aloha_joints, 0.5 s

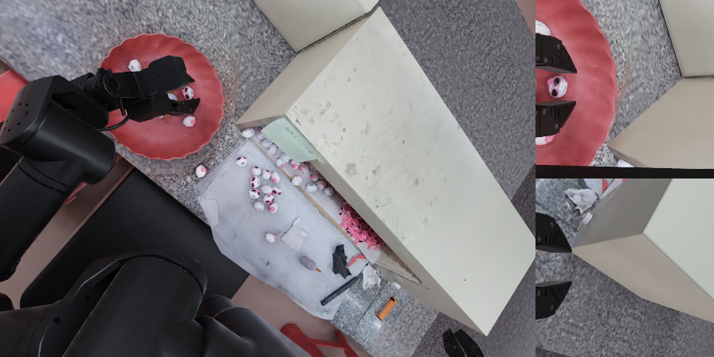R joints 34 -33 -63 -124 8 46 92, 278 -559 186, 51 25 -82, 50 -86 5, 35. L joints 43 21 31 -134 1 40 -50, 296 333 30, 58 -35 -74, -52 -86 0, 35. Camera 132 344 767, 18 -34 -92, 62 -69 38
[0.742, 0.358, 0.535, -2.341, 0.018, 0.693, -0.875, 0.32, 0.586, -0.574, -1.100, -2.158, 0.144, 0.803, 1.600, 0.33]

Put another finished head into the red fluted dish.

[0.787, 0.365, 0.618, -2.439, 0.069, 0.763, -0.906, 0.32, 0.586, -0.574, -1.100, -2.158, 0.144, 0.803, 1.600, 0.32]
